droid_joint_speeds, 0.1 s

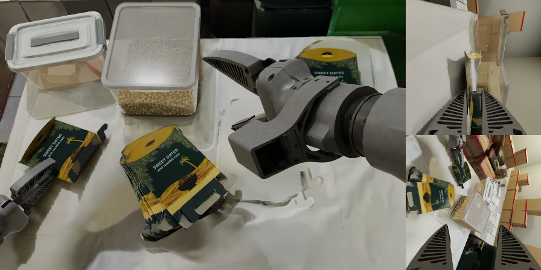R joints -74 -75 24 -131 7 1 66, 498 -176 371, 55 53 -64, 54 36 76, 108. L joints 100 35 -5 -93 -112 27 -16, 496 247 35, 86 -47 -21, 18 -11 98, 31. Camera 208 -178 826, 43 7 -90, 4 -100 -6

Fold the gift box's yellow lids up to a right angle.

[0.00, 0.00, 0.00, 0.00, 0.00, 0.00, 0.00, 0.08, 0.19, 0.04, -0.10, -0.04, 0.00, 0.04, -0.12, 0.73]
